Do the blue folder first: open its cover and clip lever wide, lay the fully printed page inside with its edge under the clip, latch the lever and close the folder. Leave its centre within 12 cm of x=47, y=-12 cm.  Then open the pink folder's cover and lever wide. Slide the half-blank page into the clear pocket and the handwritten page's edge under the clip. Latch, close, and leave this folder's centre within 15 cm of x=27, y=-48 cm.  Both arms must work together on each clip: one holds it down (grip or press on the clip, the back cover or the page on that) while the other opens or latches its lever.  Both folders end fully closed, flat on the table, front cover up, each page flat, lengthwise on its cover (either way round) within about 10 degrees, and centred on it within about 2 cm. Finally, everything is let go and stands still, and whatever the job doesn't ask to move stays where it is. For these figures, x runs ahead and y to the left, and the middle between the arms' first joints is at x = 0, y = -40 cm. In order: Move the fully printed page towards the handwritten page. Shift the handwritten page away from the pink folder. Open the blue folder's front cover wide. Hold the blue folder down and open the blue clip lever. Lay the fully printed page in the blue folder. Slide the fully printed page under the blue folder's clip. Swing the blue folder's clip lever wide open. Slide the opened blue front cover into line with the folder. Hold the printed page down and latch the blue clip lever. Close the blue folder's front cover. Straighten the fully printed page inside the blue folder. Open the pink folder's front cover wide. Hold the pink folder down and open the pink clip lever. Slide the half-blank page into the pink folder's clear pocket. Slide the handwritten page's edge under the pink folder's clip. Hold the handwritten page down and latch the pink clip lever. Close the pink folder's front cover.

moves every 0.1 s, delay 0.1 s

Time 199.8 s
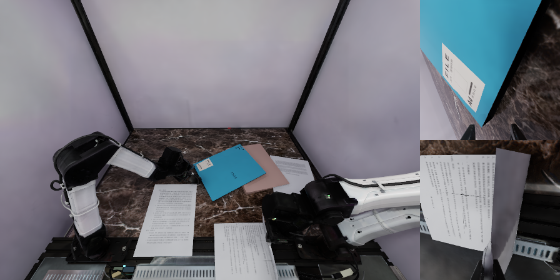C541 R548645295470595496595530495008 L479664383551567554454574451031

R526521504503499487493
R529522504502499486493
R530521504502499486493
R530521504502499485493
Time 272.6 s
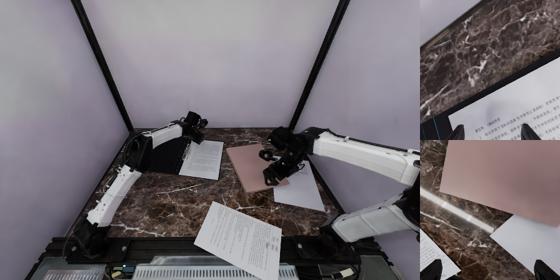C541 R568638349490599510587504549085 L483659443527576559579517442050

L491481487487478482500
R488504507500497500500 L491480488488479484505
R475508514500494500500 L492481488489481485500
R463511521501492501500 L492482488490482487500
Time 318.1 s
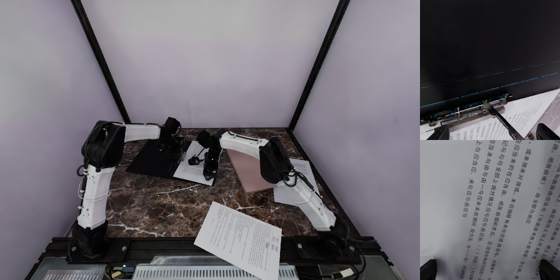C541 R496667382480598498506503600094 L457664413526589539506459591076

R526548483492501485500 L484536468501493508495
R526548483492501485500 L485535469501493507500
R526548483492501485500 L486534472501493506494
R526547483492501485500 L488532474502493506500
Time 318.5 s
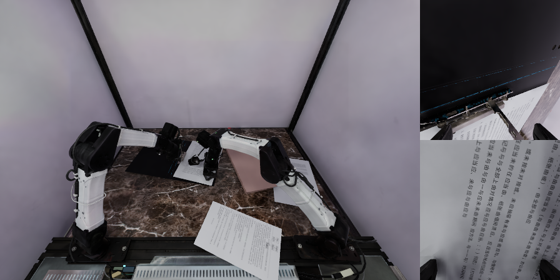C541 R496667382480598498506503600094 L456663411524581553502445584070

R526548483492501485500 L489531475502493505495
R526548483492501485500 L490529478502492505500
R526548483492501485500 L491527480503492505500
R526547483492501485500 L492525482503492504500
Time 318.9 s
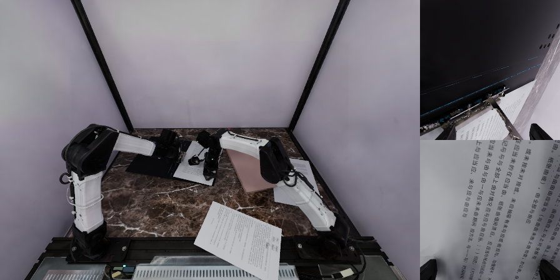C541 R496667382480598498506503600094 L455663410522573565497434575065

R526547483492501485500 L492526482500494504500
R526547483492501485500 L493526483496496504500
R526547483492501485500 L493527484493497505500
R526548483492501485500 L493528483491498505500
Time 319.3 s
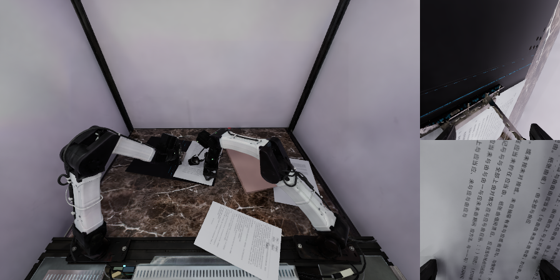C541 R496667382480598498506503600094 L455662409520567572493428569065

R526548483492500485500 L493529483490498505500
R526547483492501485500 L493529483490498505500
R526547483492501485500 L493528484490499505500
R526548483492501485500 L493527484491499505500
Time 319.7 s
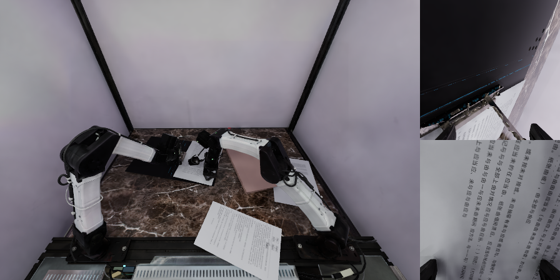C541 R496667382480598498506503600094 L455662409519566572492427568065

R526547483492501485500 L494527485491499505500
R526548483492501485500 L494526485491500505500
R526547483492501485500 L494526485491500505500
R526548483492501485500 L494526485491501505500
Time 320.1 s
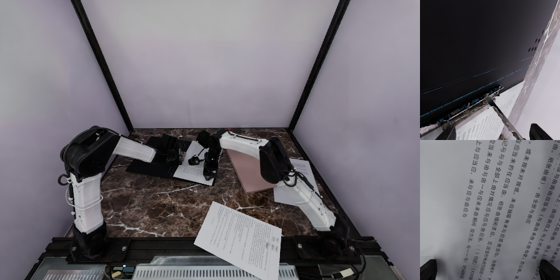C541 R496667382480598498506503600094 L455662409518566573491427568065

R526548483492501485500 L494526485491501505500
R526547483492501485500 L495521487492501504500
R526548483492501485500 L496514490493502502500
R526547483492501485500 L497508492494503501500
R526548483492500485500 L499503494496504500500
R526548483492501485500 L498500493494505501489
R526547483492501485500 L498496491492506501489
R526547483492501485500 L497496487487508502485
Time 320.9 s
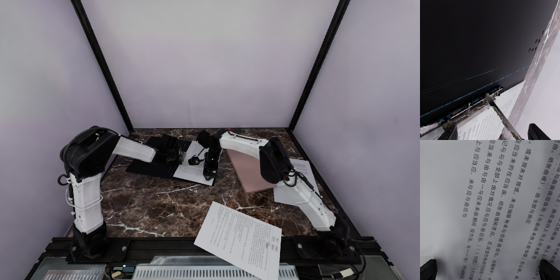C541 R496667382480598498506503600094 L455662408518567572492428569059

R526548483492501485500 L498497485485509503492
R526548483492501485500 L499494487484510502489
R526547483492500485500 L499491489485510502494
R526547483492501485500 L500488492485509502491
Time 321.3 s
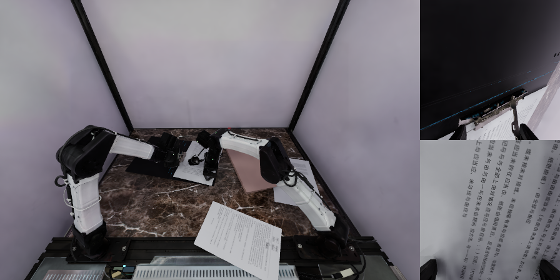C541 R496667382480598498506503600094 L453665403517578560498440580044

R526548483492501485500 L501489492484508503494
R526547483492501485500 L501491493484507504492
R526548483492501485500 L501496493483507505495
R526548483492501485500 L500501493483506506492
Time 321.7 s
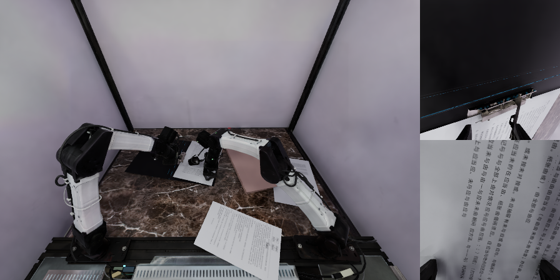C541 R496667382480598498506503600094 L452664400515587547504452588035

R526547483492501485500 L500503492483506506494
R526547483492501485500 L500505493485505506492
R526548483492501485500 L500506493487505506495
R526547483492501485500 L500506494488504506500
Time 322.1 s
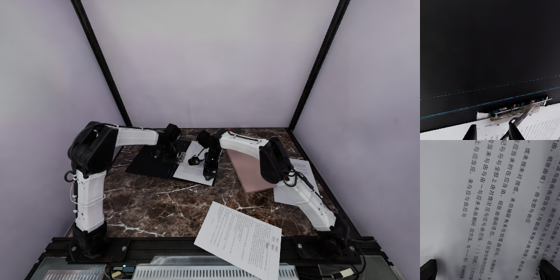C541 R496667382480598498506503600094 L451665398509594534509465593026

R526547483492501485500 L499503496492503504500
R526548483492501485500 L501499498495503502500
R526547483492501485500 L502496499497503501500
R526547483492501485500 L502495500498503500500
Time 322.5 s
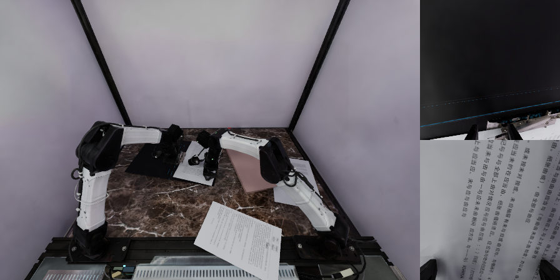C541 R496667382480598498506503600094 L450668397506596527511473596025

R526547483492501485500 L502494501498503500500
R526548483492501485500 L503495501499503500500
R527548483492501485500 L503495501
R526547483492501485500 L503496501
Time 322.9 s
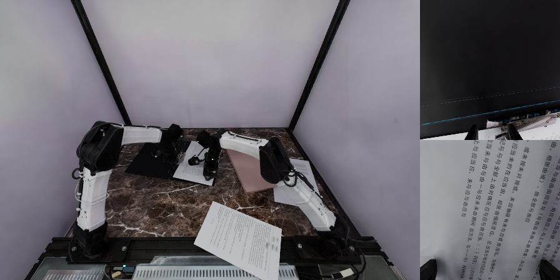C541 R496667382480598498506503600094 L450667397505597525512474596025

R526547483492501485500 L502497501
R526548484492501485500 L502498502
R526547484492501485500 L502498502
R526547484492501485500 L502499502
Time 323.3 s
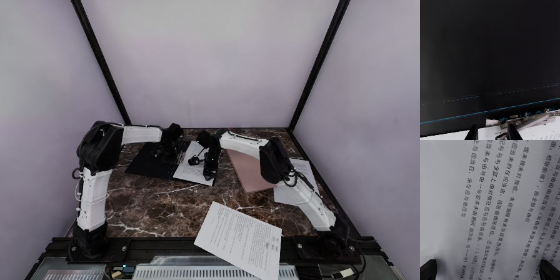C541 R496667382480598498506503600094 L450667397505597525514475596025

R526547484492501485500 L502499502
R526547484492501485500 L502499502
R526547484492501485500 L502499502
R526547484492501485500 L502499501
R526548484492501485500 L502499501
R526547484492501485500 L502499501
R526547484492501485500 L502499501
R526547484492501485500 L502499502
R526547484492501485500 L502499501
R526547484492501485500 L502499501
R526547484492501485500 L502499501
R526547484492501485500 L502499501
R526547484492501485500 L502499501
R526547484492501485500 L502499501
R526547484492501485500 L501501500
R526548484492501485500 L500503499499500500500
R526547484492501485500 L499506497
R526547484492501485500 L498508496498500502500
R526547484492501485500 L498509495498500502500
R526547484492501485500 L497511494497500503500
R526547484492501485500 L495515491496500503500
R526547484492501485500 L494518489494500504500
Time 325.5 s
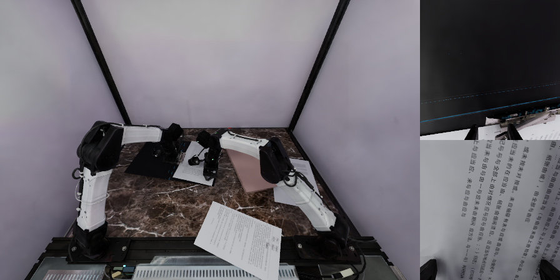C541 R496667382480598498506503600094 L450667396505597525514475596025

R526547484492501485500 L493519487494500504500
R526547484492501485500 L492519486493500505500
R526547484492501485500 L491518485493500505500
R526547484492501485500 L491519483493500505500
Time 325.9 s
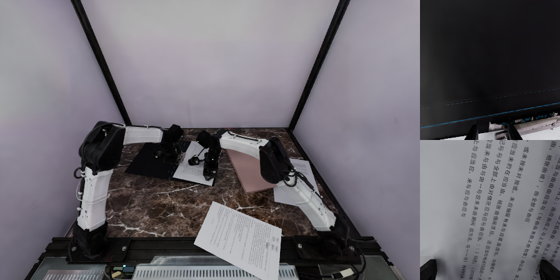C541 R496667382480598498506503600094 L450669396505597523514476596025

R526547484492501485500 L490520482492500506500
R526547484492501485500 L489522480491500506500
R526547484492501485500 L489522480491500506500
R526547484492501485500 L489522480491500506500
R526547484492501485500 L489522480491500506500
R526547484492501485500 L489522480491500506500
R526547484492501485500 L489522480491500506500
R526547484492501485500 L489522480491500506500
R526547484492501485500 L489522480491500506500
R526547484492501485500 L489522480491500506500
R526547484492501485500 L489522480491500506500
R526547484492501485500 L489522480491500506500
R526547484492501485500 L489521480491500506500
R526547484492501485500 L490512483493500505500
R526547484492501485500 L492502487495500505500
R526547484492501485500 L494493490497500504500
R526547484492501485500 L495484494498500503500
R526547484492501485500 L496475497500500502500
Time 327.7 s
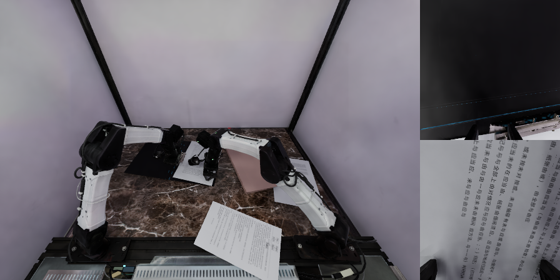C541 R496667382480598498506503600094 L450669396505597523514477596025

R526547484492501485500 L498467501502500502500
R526547484492501485500 L498470502503500502500
R526547484492501485500 L498472507505499501500
R526547484492501485500 L498475510507499501500
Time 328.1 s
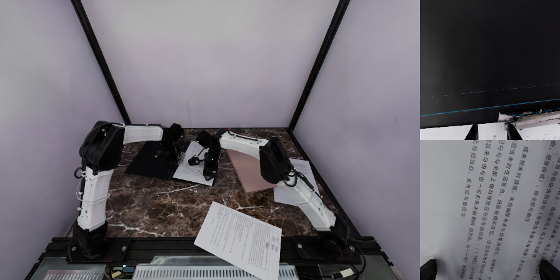C541 R496667382480598498506503600094 L451667393505598517515482597025

R526547484492501485500 L497478510507499501500
R526547484492501485500 L497478511508499501500
R526547484492501485500 L497478512508499501500
R526547484492501485500 L497480512508499501500
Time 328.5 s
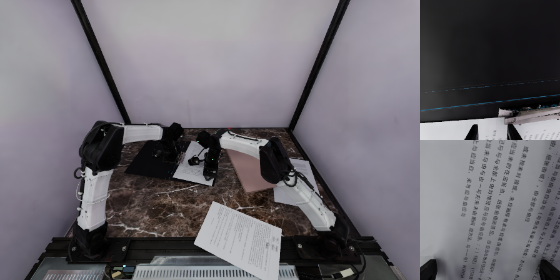C541 R496667382480598498506503600094 L451665393506598517515482597025

R526547484492501485500 L497485510507499502500
R526547484492501485500 L496494506504499502500
R526547484492501485500 L497502503
R526547484492501485500 L498505502
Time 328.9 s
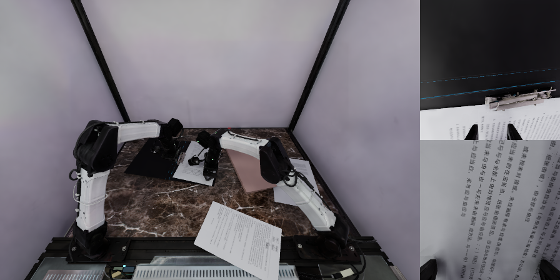C541 R496667382480598498506503600094 L450660395505597523515477596025

R526547484492501485500 L499505501
R526547484492501485500 L500505501
R526547484492501485500 L500505500
R526547484492501485500 L500505500
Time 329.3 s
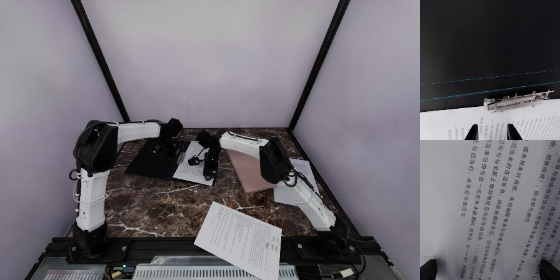C541 R496667382480598498506503600094 L450660396504597524515476596025

R526547484492501485500 L500505499
R526547484492501485500 L500505498
R526547484492501485500 L499505498
R526547484492501485500 L499505498
R526547484492501485500 L499505498
R526547484492501485500 L499505498
R526547484492501485500 L499505498
R526547484492501485500 L499504498
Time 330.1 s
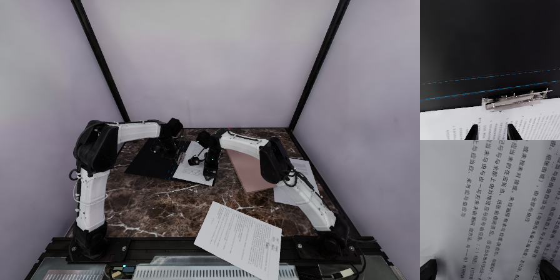C541 R496667382480598498506503600094 L450660396505597524514475596025

R526547484492501485500 L499503498
R526547484492501485500 L500501498
R526547484492501485500
R526547484492501485500
R526547484492501485500 L487496492500504497500
R526547484492501485500 L475490487500508494500
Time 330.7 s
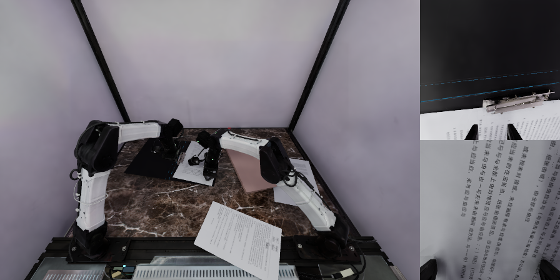C541 R496667382480598498506503600094 L450661396504597523515476596025

R526547484492501485500 L468484483501512491500
R526547484492501485500 L464469490507514488500
R526547484492501485500 L468463493512516485500
R526547484492501485500 L475470493512517487500
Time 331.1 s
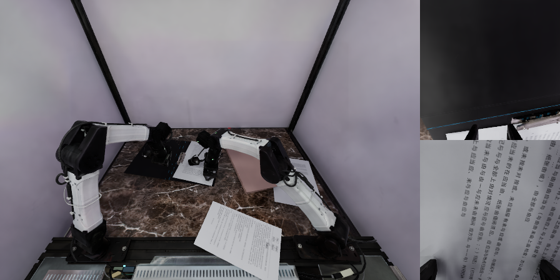C541 R496667382480598498506503600094 L439661389511598519520479596025

R526547484492501485500 L475477490512518487505
R526547484492501485500 L474483490514519487505
R526547484492501485500 L477486491513517489500
R526547484492501485500 L475483492517517490500
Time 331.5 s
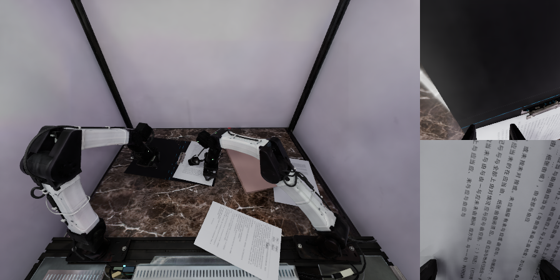C541 R496667382480598498506503600094 L428659383523595523528471592029

R526547484492501485500 L476480494521519490500
R526547484492501485500 L482483495519516492500
R526547484492501485500 L478484495521516493500
R526547484492501485500 L477485496524518493500
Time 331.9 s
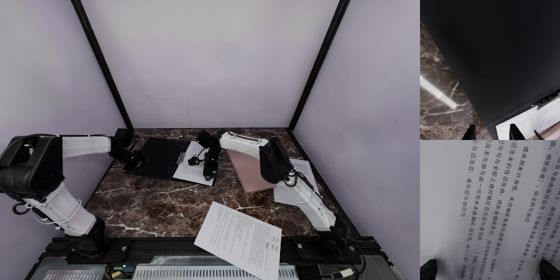C541 R496667382480598498506503600094 L418657378533590530535459584029

R526547484492501485500 L484488496520516494500
R526547484492501485500 L478489496523515496500
R526547484492501485500 L481489498525516497500
R526547484492501485500 L486490498523514497500
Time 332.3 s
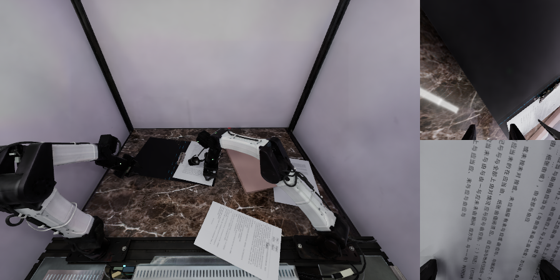C541 R496667382480598498506503600094 L410658375540583538540447574029

R526547484492501485500 L485494501521512498505
R526547484492501485500 L492496506521513498505
R526547484492501485500 L493498505520512498500
R526547484492501485500 L497501507516508499500
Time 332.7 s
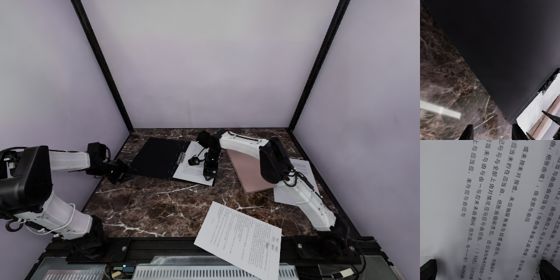C541 R496667382480598498506503600094 L405660372545577545545437563033

R526547484492501485500 L502502510512507499500
R526547484492501485500 L506501512510506499500
R526547484492501485500 L506500512508505499500
R526547484492501485500 L506500511507504499500
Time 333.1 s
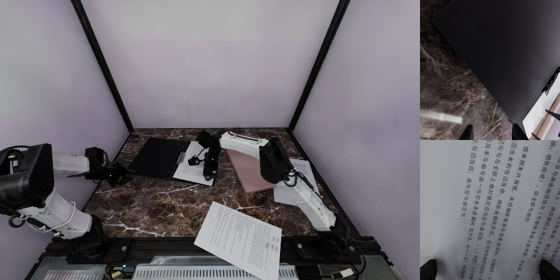C541 R496667382480598498506503600094 L403663373546574549546433558033

R526547484492501485500 L507500510506503499500
R526547484492501485500 L508501509506503499500
R526547484492501485500 L508499507505503498500
R526547484492501485500 L506497507505503498500
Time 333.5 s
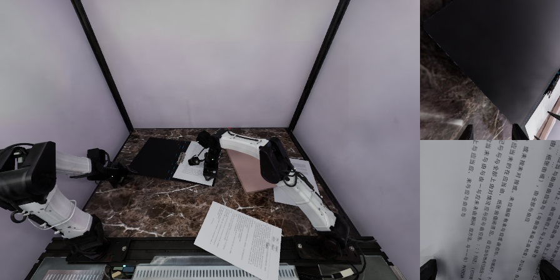C541 R496667382480598498506503600094 L404665374546574549547432556033

R526547484492501485500 L505494507505502498500
R526547484492501485500 L505493506504502498500
R526547484492501485500 L506493506504502498500
R526547484492501485500 L506493505504502498500
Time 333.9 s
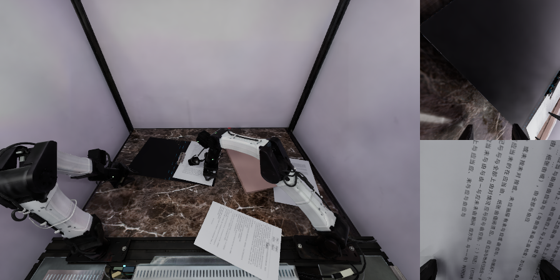C541 R496667382480598498506503600094 L404666375546573550548432556033

R526547484492501485500 L505494505504502498500
R526547484492501485500 L504495503503501498500
R526547484492501485500 L502496502
R526547484492501485500 L501498500
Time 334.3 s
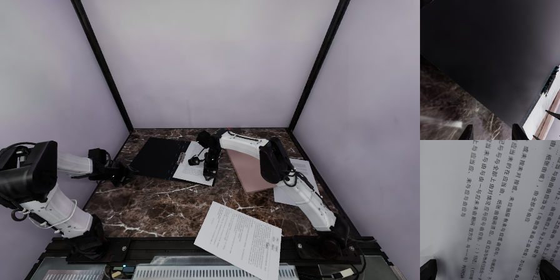C541 R496667382480598498506503600094 L405665376548571551548430553033

R526547484492501485500
R526547484492501485500
R526547484492501485500
R526547484492501485500
R526547484492501485500
R526547484492501485500 L500502500
R526547484492501485500 L500504500
R526547484492501485500 L500507500
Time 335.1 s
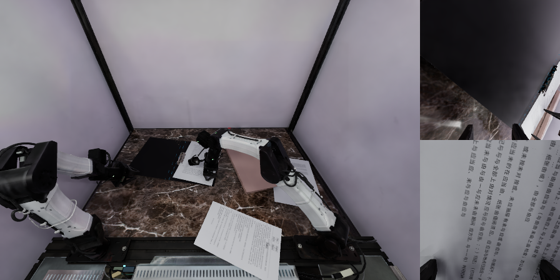C541 R496667382480598498506503600094 L405665376549570552547429552033

R526547484492501485500 L500509501
R526547484492501485500 L499511501
R526547484492501485500 L499513501
R526547484492501485500 L500515500
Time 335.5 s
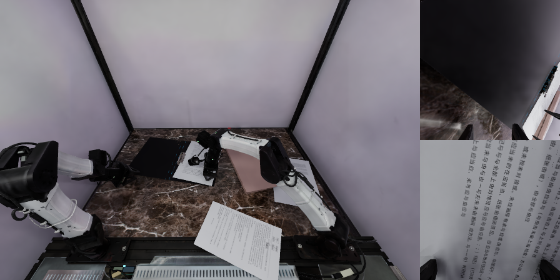C541 R496667382480598498506503600094 L405666376548570553547428552033

R526547484492501485500 L499514500
R526547484492501485500 L499511500
R526547484492501485500 L499508500
R526547484492501485500 L499508498
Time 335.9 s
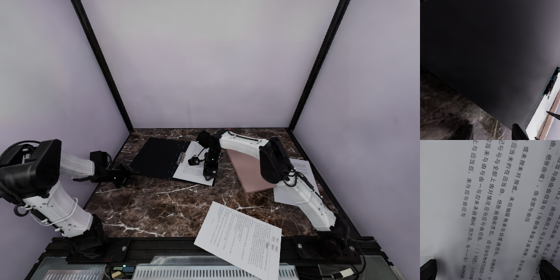C541 R496667382480598498506503600094 L405667376549569553547428551033

R526547484492501485500 L500500500500500500500
R526547484492501485500
R526547484492501485500
R526547484492501485500
R526547484492501485500 L504500503
R526547484492501485500 L508500506498500500500
R526547484492501485500 L511500509
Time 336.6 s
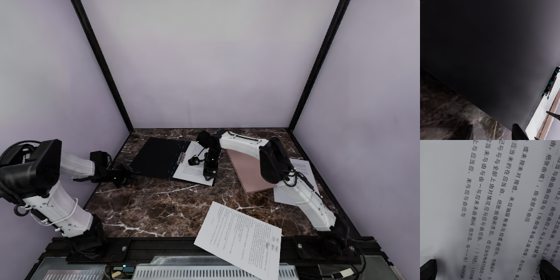C541 R496667382480598498506503600094 L406667377549569553547428551033

R526547484492501485500 L509500512
R526547484492501485500 L504500515499498502500
R526547484492501485500 L500500518500497503500
R526547484492501485500 L499500519500497504500
